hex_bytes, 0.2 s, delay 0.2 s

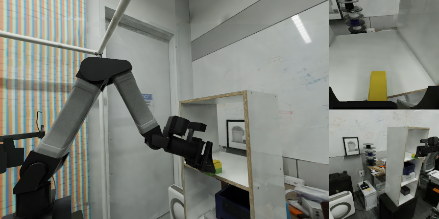R 151 210 510, 84 39 39, 42 1 -91, 52. Camera 236, 0 -4 100, 100 4 0

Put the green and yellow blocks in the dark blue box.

7FA7FE80180080080048B
